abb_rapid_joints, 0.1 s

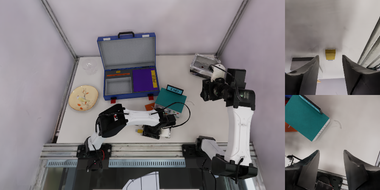R joints -9 58 78 -70 -17 -18, 220 -301 285, 67 20 -71, 26 -96 -2, 43. L joints -75 121 86 -67 -5 25, 112 14 24, 3 21 -98, -99 17 1, 41. Camera -179 -3 962, 50 3 -86, 0 -100 -3
T_ROB_R: MoveAbsJ [-9.2,57.8,78.5,-69.5,-17.2,-17.7], vmax, fine, tool0;
T_ROB_R: g_MoveTo 43.0;
T_ROB_L: MoveAbsJ [-74.9,121.3,85.9,-66.6,-4.6,25.1], vmax, fine, tool0;
T_ROB_L: g_MoveTo 40.9;

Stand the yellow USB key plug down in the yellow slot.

T_ROB_R: g_MoveTo 43.9;
T_ROB_L: MoveAbsJ [-75.2,121.3,84.0,-65.0,-5.4,25.1], vmax, fine, tool0;
T_ROB_L: g_MoveTo 41.2;
